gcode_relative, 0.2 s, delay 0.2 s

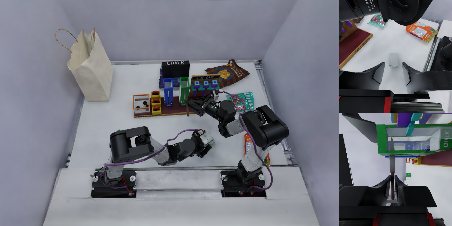R 332 -56 173, 64 77 -1, -1 0 -100, 12. L 162 -142 71, 51 -82 -27, -85 -52 -1, 52. Camera -171 40 954, 49 0 -87, -1 -100 0

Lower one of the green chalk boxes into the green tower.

T1 G91 G1 X0.0 Y0.0 Z0.0 A0.0 B0.0 C0.0 S0.0
T2 G91 G1 X-0.5 Y-0.1 Z0.5 A0.0 B0.0 C0.0 S52.7
